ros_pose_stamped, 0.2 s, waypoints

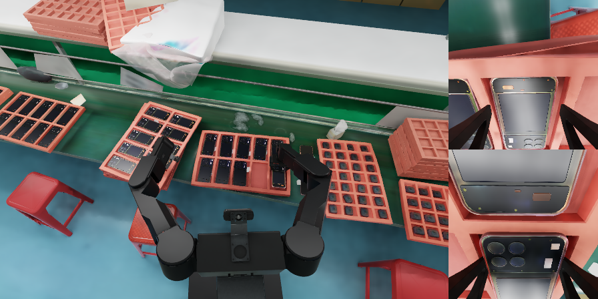R 528 -278 35, -21 3 -98, -15 -99 0, 76. L 570 380 105, 4 8 -100, -91 41 -1, 74. Camera -149 40 1312, 54 0 -84, -3 -100 -2
right_pose: {position: {x: 0.5282, y: -0.2779, z: 0.0346}, orientation: {x: -0.992, y: 0.074, z: 0.105, w: 0.007}}
right_gripper: {position: 0.0761}
left_pose: {position: {x: 0.5695, y: 0.3804, z: 0.1055}, orientation: {x: -0.541, y: 0.840, z: 0.022, w: 0.040}}
left_gripper: {position: 0.0745}

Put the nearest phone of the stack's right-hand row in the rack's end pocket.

right_pose: {position: {x: 0.5277, y: -0.2779, z: 0.0304}, orientation: {x: -0.994, y: 0.075, z: 0.084, w: 0.003}}
right_gripper: {position: 0.0359}
left_gripper: {position: 0.0758}
